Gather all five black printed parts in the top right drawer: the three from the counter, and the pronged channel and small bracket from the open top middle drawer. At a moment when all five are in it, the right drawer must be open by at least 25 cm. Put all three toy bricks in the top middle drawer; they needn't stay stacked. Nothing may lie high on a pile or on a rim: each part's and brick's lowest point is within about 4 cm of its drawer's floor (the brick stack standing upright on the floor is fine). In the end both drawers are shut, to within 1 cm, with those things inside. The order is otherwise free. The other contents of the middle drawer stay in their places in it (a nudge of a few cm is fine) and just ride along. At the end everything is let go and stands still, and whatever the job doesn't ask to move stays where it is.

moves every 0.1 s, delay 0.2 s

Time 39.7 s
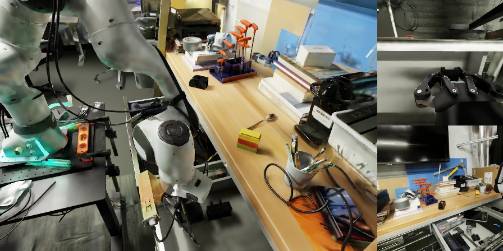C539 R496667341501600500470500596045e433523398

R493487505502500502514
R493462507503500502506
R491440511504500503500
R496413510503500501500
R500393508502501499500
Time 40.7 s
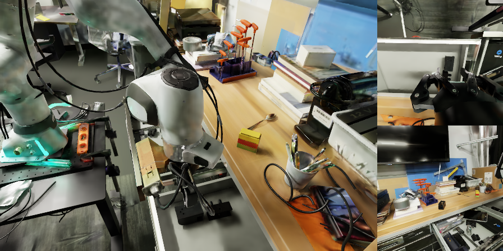C539 R502628344502600497472504596066e416506404

R490469596504515502500
R490482597503515502500
R490488594503516502500
R492491592502516502500
R494491590502516501500
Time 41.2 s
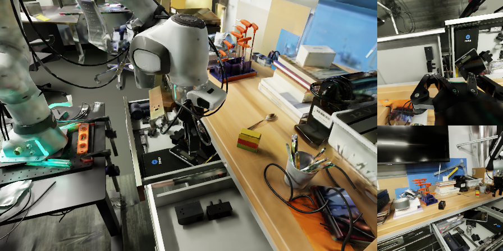C539 R505620380501600499488501599066e404499410

R496490588501516501500
R497490586500515501500
R498490585500515500505
R501489584500516500505e494498509
R504489582499516500500
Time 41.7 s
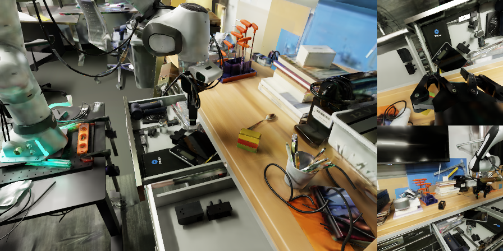C539 R507621412500600501504499600066e403498416

R507490580499516500500
R509492578498516501500
R510494579498516501500
R510494581498516502500
R509494582498516503500
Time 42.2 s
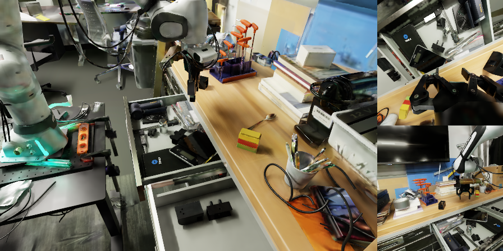C539 R510621450502600502523497597071e405501426

R508494578498516503500
R509493574498516503500
R508493561498514503500
R507492550499512503500
R505492534499510503500
